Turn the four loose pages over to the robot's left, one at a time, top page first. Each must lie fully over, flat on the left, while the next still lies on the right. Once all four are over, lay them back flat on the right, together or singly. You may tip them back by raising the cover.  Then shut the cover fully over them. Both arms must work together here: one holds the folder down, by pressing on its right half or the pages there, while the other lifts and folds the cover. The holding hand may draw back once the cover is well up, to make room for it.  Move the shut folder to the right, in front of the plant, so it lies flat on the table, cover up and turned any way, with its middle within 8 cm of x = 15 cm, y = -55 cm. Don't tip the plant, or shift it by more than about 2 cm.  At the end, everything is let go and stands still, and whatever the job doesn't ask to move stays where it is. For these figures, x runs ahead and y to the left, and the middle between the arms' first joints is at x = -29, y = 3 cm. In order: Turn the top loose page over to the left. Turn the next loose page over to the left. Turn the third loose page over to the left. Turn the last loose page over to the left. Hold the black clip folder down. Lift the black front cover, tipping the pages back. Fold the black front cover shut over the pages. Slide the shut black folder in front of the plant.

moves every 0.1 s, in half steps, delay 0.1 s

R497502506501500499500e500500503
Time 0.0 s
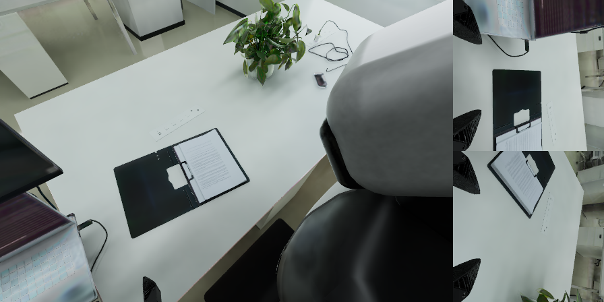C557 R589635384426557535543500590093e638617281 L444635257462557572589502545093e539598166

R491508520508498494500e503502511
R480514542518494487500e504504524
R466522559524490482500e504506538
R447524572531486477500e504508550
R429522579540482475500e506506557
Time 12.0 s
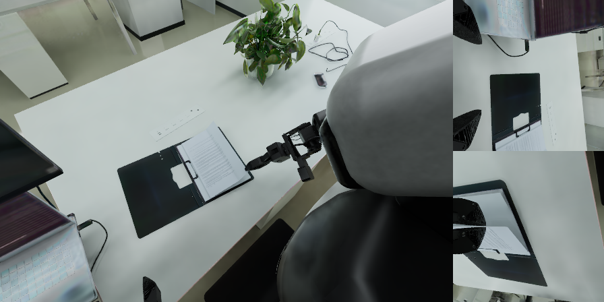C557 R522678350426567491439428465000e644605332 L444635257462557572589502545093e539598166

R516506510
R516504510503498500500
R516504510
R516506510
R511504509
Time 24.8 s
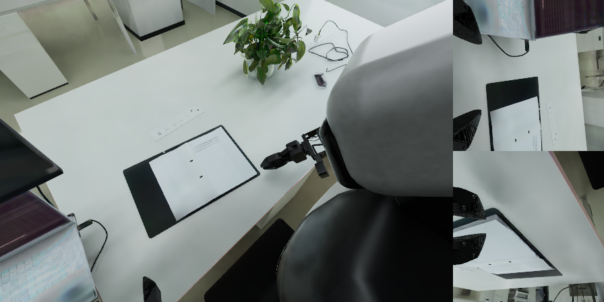C557 R539687357419557487444418490021e649598335 L444635257462557572589502545093e539598166

R486518497
R486514497
R486512497
R484508499
R486508497
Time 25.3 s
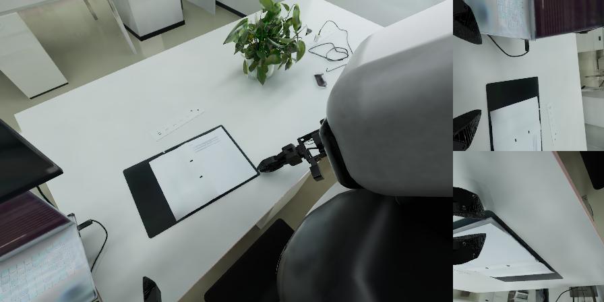C557 R535691356419557487444418490021e646602334 L444635257462557572589502545093e539598166

R486504497
R486502497
R484500499
R484500499
R489498497
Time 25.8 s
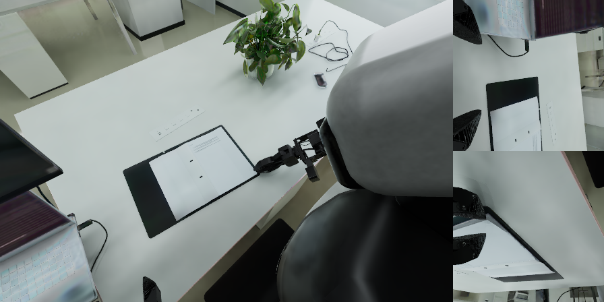C557 R532692356419557487444418490021e644604334 L444635257462557572589502545093e539598166

R494498497
R494492497
R493486499
R490482499
R487484499503498500500
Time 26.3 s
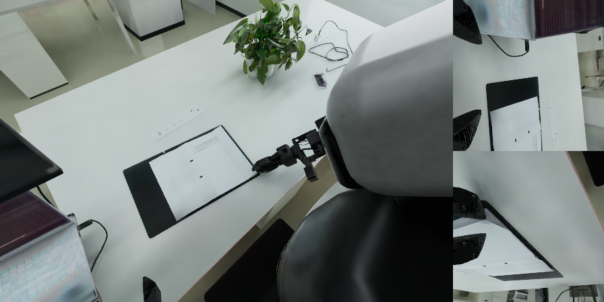C557 R530690355419557487444418490021e644604334 L444635257462557572589502545093e539598166

R486482494510494496495
R486478494517490494495
R487472493518488496495
R493474493517490494495
R494474494516492493495
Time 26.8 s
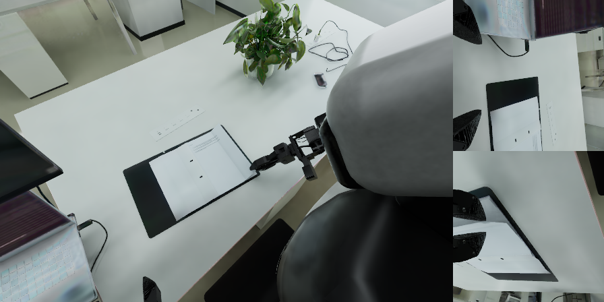C557 R528685354423562489441423476015e645602335 L444635257462557572589502545093e539598166

R493472493514490494495
R494472494516490496495
R496472496516490496495
R497482497508494497495
R499494499503498500495
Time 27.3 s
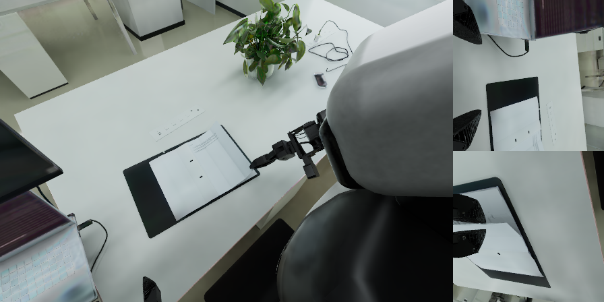C557 R526679353426567491440429464005e647599337 L444635257462557572589502545093e539598166

R500498500501500499495
hold
hold
hold
hold
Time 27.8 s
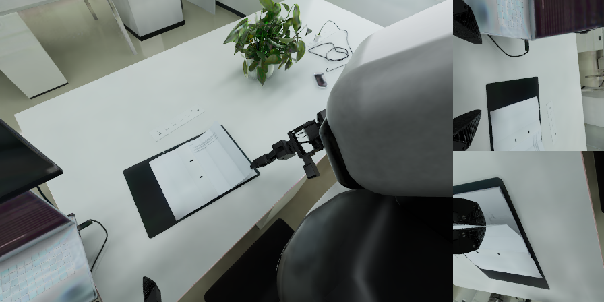C557 R527679353427568491439430463001e647599337 L444635257462557572589502545093e539598166

R500498500500500503508
R500500500
hold
hold
hold
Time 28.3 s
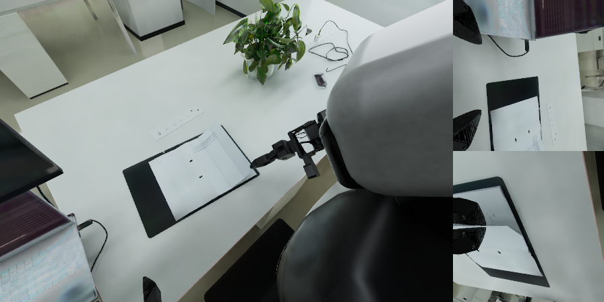C557 R526679353426567491440429463001e647598337 L444635257462557572589502545093e539598166

hold
R494492497500500497500
R492484494
R484472490501500499500
R484474490
R483474491503498497500
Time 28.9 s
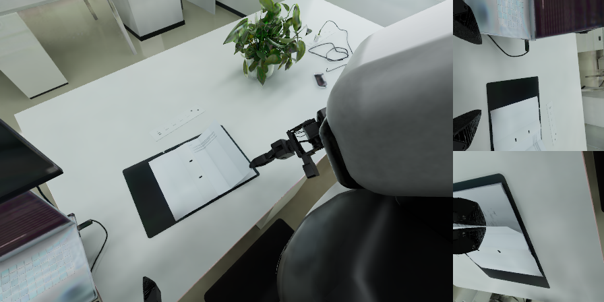C557 R525676352428569492438431463001e647598337 L444635257462557572589502545093e539598166

R484476490
R482472490501500499500
R483474491503500497500
R482472490
R482474490501500499500
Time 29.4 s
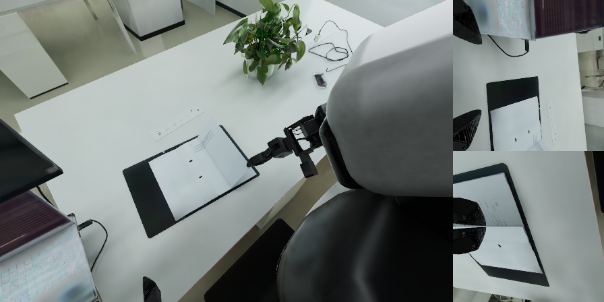C557 R522671350430571493436434461001e646599338 L444635257462557572589502545093e539598166

R482476490503500497500
R480476489
R479478487501500499500
R479480487503500497500
R476478487503498497500
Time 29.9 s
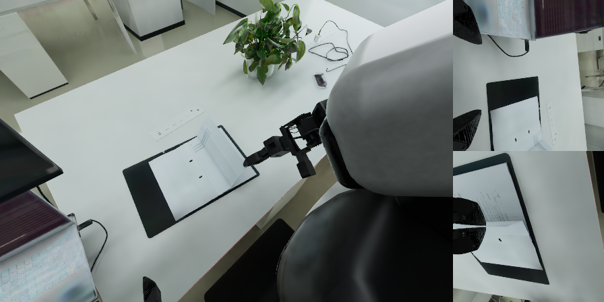C557 R518666347433574495433437460001e643601338 L444635257462557572589502545093e539598166

R476478487503498497500
R476478487503500497500
R476480487503500497500
R475480486
R475482486501500499500
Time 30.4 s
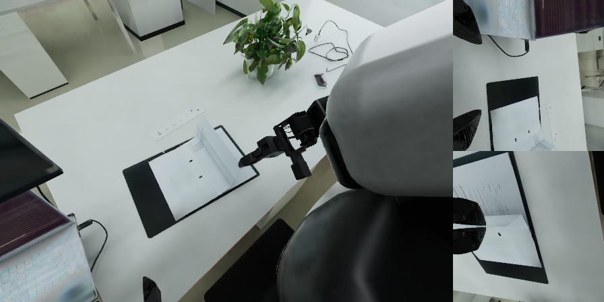C557 R513662345436577497431441458001e638605339 L444635257462557572589502545093e539598166

R477484486501500496500
R475482486503500497500
R473484484503498497500
R475486486
R475486486503498497500
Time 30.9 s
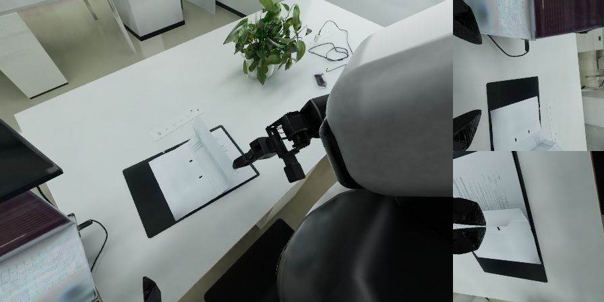C557 R508659341439579499429445457001e631610339 L444635257462557572589502545093e539598166

R477488486
R475488486501500499500
R475490486503500497500
R473490484503500497500
R475492486503500497500
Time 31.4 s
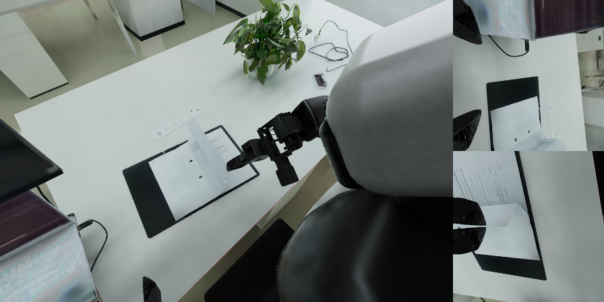C557 R502657338442581501427448455001e623614339 L444635257462557572589502545093e539598166

R477494486501500496500
R476494484501500496500
R475494486
R475496486503498497500
R477498486
